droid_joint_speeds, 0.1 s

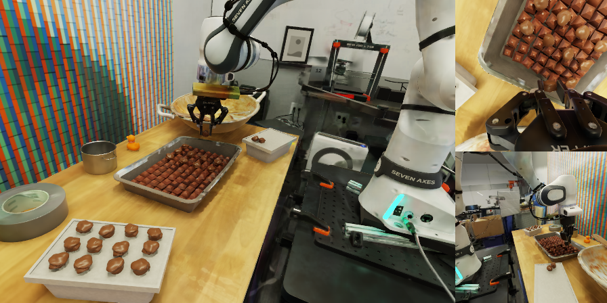R joints 2 22 -6 -125 4 149 49, 570 -38 99, 3 0 -100, 82 57 3, 24. Camera 194 665 417, 34 -83 -44, -90 -42 11

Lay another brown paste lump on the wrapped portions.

[-0.04, 0.26, 0.04, 0.07, 0.06, 0.16, -0.02, 0.72]
